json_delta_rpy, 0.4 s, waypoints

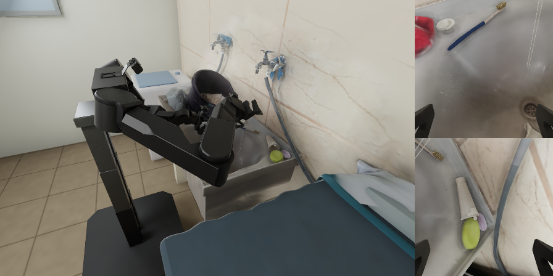R 532 -196 418, 82 12 -56, 55 -45 70, 99. L 449 72 251, 86 -20 -47, -30 -94 -14, 99. Camera 56 -855 855, 31 77 -56, 93 -37 0

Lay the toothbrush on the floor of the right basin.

{"right": {"position": {"x": -0.2, "y": -0.1, "z": 0.1}, "rotation": {"roll": 0.1, "pitch": 0.0, "yaw": 0.1}}, "left": {"position": {"x": 70.9, "y": -6.9, "z": 32.0}, "rotation": {"roll": 11.9, "pitch": 14.6, "yaw": -13.3}, "grip": 0.76}}
